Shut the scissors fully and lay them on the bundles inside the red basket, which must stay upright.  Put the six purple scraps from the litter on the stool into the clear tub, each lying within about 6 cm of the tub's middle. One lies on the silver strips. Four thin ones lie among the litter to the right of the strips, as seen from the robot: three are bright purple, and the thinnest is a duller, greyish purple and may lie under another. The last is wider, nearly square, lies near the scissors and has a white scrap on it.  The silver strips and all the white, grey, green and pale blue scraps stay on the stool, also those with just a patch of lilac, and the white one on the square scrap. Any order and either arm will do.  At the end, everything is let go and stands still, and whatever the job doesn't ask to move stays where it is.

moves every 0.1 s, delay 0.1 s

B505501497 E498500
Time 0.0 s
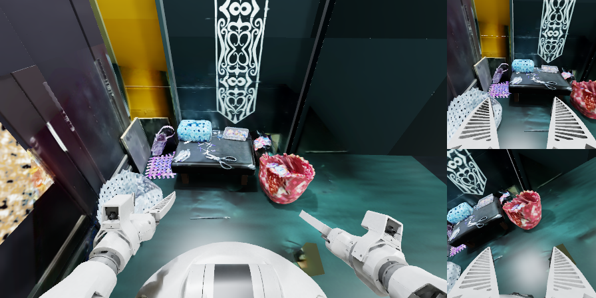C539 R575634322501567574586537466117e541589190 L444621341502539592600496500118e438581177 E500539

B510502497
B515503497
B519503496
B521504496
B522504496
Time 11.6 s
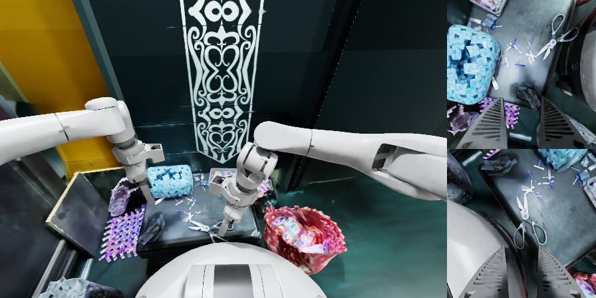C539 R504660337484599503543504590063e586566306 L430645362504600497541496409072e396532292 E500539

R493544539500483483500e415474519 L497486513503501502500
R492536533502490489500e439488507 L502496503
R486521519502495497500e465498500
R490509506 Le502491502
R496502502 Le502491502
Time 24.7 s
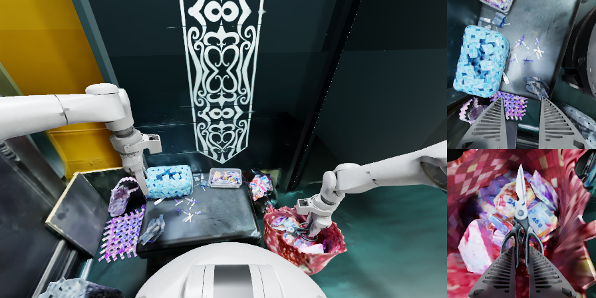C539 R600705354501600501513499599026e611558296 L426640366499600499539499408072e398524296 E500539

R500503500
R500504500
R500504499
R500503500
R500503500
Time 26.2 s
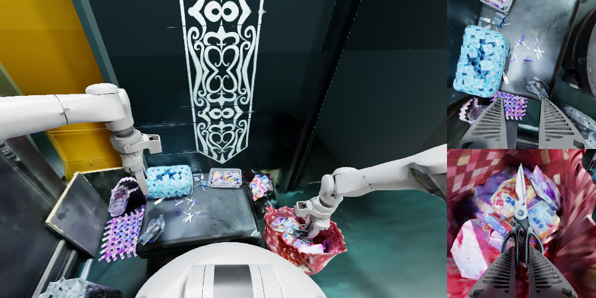C539 R600709355501600501513499599026e609562296 L426640366499600499539499408072e398524296 E500539

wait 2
R500499499500500500514
R500499499500500500510
R501499500500500500509
R502499501
R502499501
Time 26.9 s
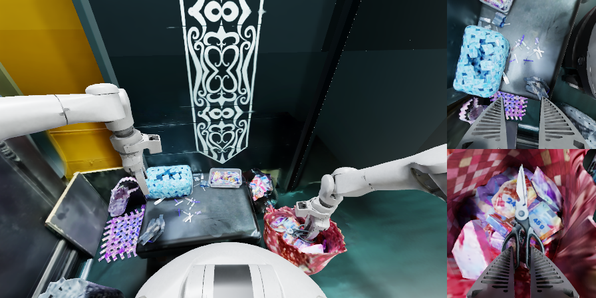C539 R600709354501600501513499599032e609561296 L426640366499600499539499408072e398524296 E500539

hold
R501493500 L500500500500500500478
R500487500 L500500500500500500478
R501475500 L500500500500500500491
R501465501 Le503490503
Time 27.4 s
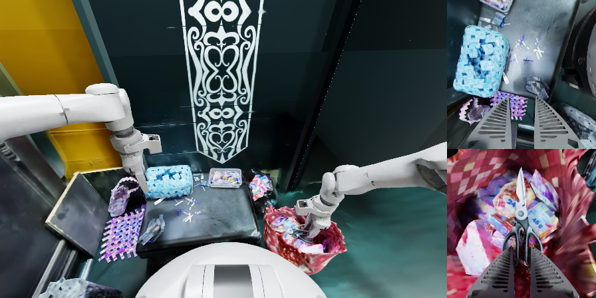C539 R600705354501600501513499599032e611558295 L426640366499600499539499408048e398523296 E500539

R502450503 Le504488503
R501441503 L501494506
R501435505
R501434506e521467482 L500503498
R501442507e517475482 L499502499
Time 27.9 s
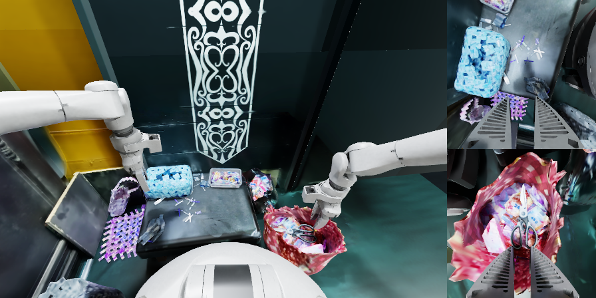C539 R600680353501600500512500599032e620541293 L426640367499600499539500408048e399521297 E500539

R501452504 Le504490503
R501466502 Le504489503
R501475503 L501495505
R501488501
R501495501 L500502498
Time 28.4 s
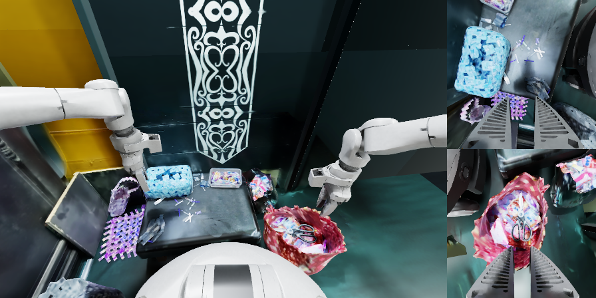C539 R600661355501600501513499599032e625532287 L426640367499600500539500408048e400519297 E500539

R501500499 L500502498
R501501498
R501501498
hold
hold
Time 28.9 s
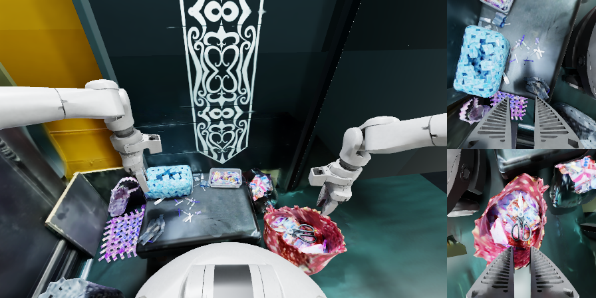C539 R600661355501600501513499599032e626532287 L426640366499600499539499408048e400518298 E500539

hold
B505504497
B509507494
B513510491
B515513489
B517514489
B517514488
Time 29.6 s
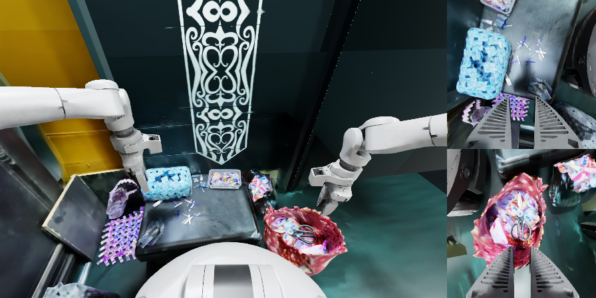C539 R600661353501600501513499599033e625532285 L426640365499600499539499408048e399518296 E500539

B518514489
B518514488
B518514488
B518514488
B518514488
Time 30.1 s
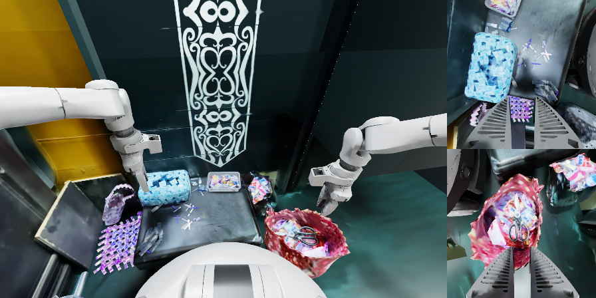C539 R599661354501600501514499599033e624532286 L426640368499600499538499407048e398518300 E500539

B514511492
B510508495
B506506498
B503504499
hold
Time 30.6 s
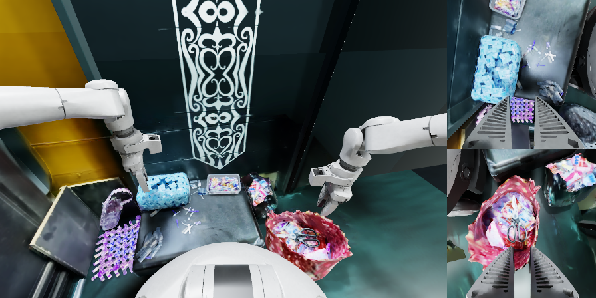C539 R600659352501600501514499599033e625530284 L427638366499600499538499408048e400516297 E500539

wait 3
L503503499e502500502
L511514498499501499500e506502507
L522527495498503499500e513505513
L532538493499505498500e519508517
L538547488499505498500e523511520
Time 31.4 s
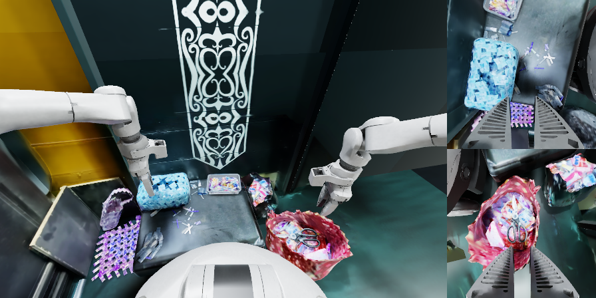C539 R598661354501600501514499599033e622532286 L430648366501600498536498407048e401520302 E500539

L539549486499504499500e527512521
L537550484499503500500e530513521
L532548484e531513519
L526542485501501501500e529512516
L519534489502500502500e525511512
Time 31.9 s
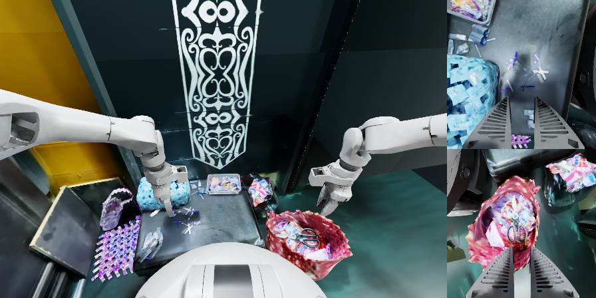C539 R598661354501600501514499599033e622532286 L446672359502600497533497406048e413525311 E500539

L513526491e520509509
L507516494e513506505
L504507497e505503502
L502502499
L500502498
